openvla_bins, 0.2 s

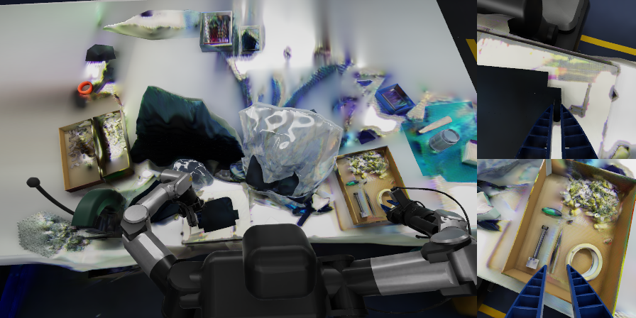R 627 193 1154, -12 -14 98, 86 -51 3, 27. L -193 292 1282, 20 77 61, -93 35 -12, 9. Camera 1328, -1 -36 -93

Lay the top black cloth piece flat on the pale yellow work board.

128 128 128 128 128 128 68 129 128 128 128 129 128 0
